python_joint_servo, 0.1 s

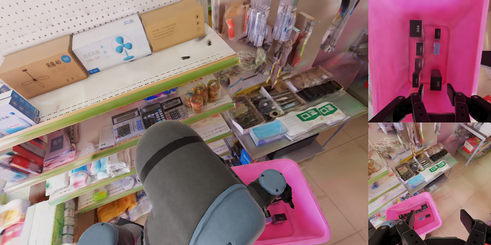R joints -71 -53 -112 -77 81 16, 375 -359 135, 50 0 -87, 1 -100 0, 88. L joints -130 -131 -119 -20 90 23, 308 -130 -437, 0 0 -100, -90 -44 0, 50. Camera 79 -16 463, 52 30 -80, 30 -94 -16
right.servo_j([-1.242, -0.918, -1.957, -1.335, 1.411, 0.274])
right.gripper.move(0.088)
left.servo_j([-2.263, -2.285, -2.079, -0.351, 1.571, 0.408])
left.gripper.move(0.050)

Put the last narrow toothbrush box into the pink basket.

left.servo_j([-2.130, -1.964, -2.290, -0.461, 1.572, 0.444])
left.gripper.move(0.087)
